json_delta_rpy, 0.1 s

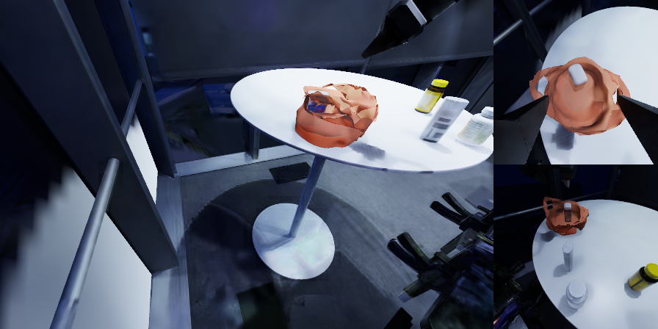R 480 32 213, 58 19 -80, 36 -93 4, 86. Camera 213 535 279, 64 -44 -63, -54 -84 4

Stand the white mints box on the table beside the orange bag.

{"arm": {"position": {"x": 14.5, "y": 4.0, "z": -18.2}, "rotation": {"roll": 0.1, "pitch": 1.1, "yaw": 2.8}}}
